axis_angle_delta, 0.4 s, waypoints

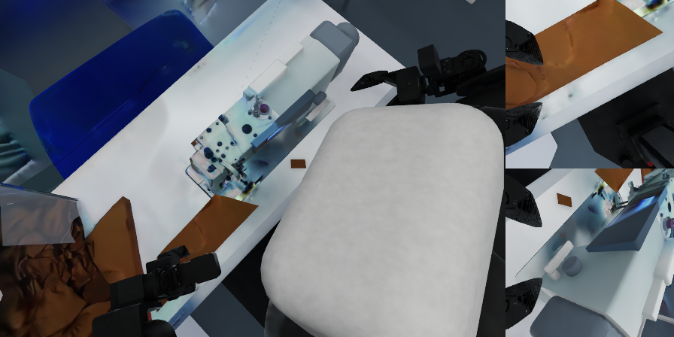R 210 -372 130, 56 53 -64, 69 -72 2, 68. L 218 226 75, -8 -14 -99, -87 49 0, 51. Camera 161 56 872, 15 -15 -98, -71 -70 0

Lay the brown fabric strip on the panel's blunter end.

right position: -0.8 12.7 -6.5; rotation: -0.28 0.51 0.81 5.6; gripper: 5.7
left position: 2.6 6.0 0.6; rotation: 0.04 -0.03 -1.00 26.9; gripper: 9.2
